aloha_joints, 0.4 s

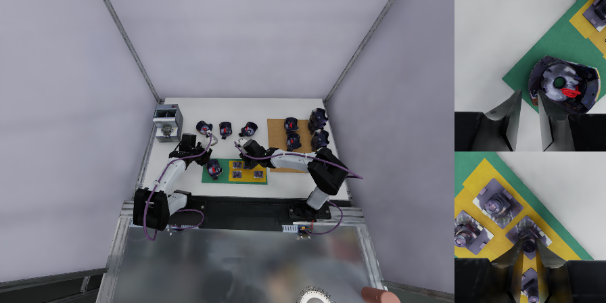R joints 52 98 55 -13 4 5, 242 -6 40, 39 40 -83, 72 -69 1, 14. L joints -9 62 34 -25 24 27, 244 214 89, 48 -48 -74, -71 -71 0, 19. Camera -182 57 966, 47 5 -88, 4 -100 -3
[-0.165, 1.083, 0.593, -0.432, 0.414, 0.476, 0.22, 0.912, 1.717, 0.959, -0.220, 0.062, 0.085, 0.17]

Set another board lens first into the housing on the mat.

[-0.155, 1.167, 0.718, -0.358, 0.665, 0.049, 0.43, 0.910, 1.660, 1.036, -0.390, 0.053, 0.090, 0.00]
